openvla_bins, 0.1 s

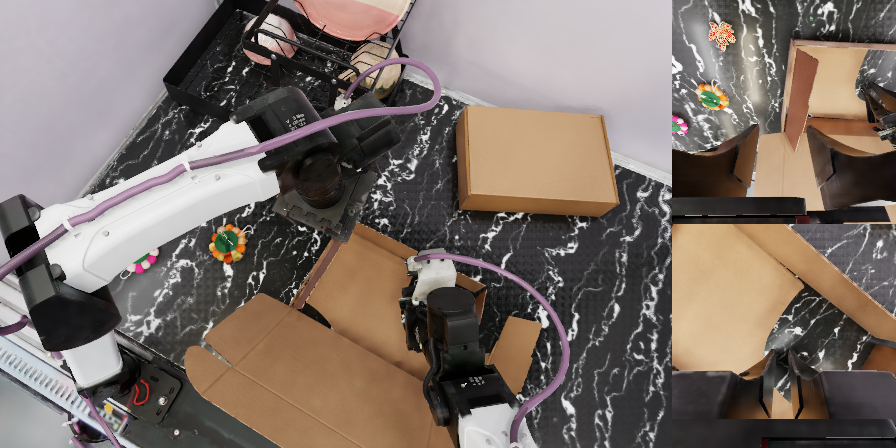R 135 147 723, -11 -36 93, 99 -16 5, 15. L -24 0 622, 9 16 98, 91 39 -15, 58. Camera 750, -1 -35 -94

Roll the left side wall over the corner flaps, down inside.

128 128 128 128 128 128 46 126 127 129 128 128 129 170
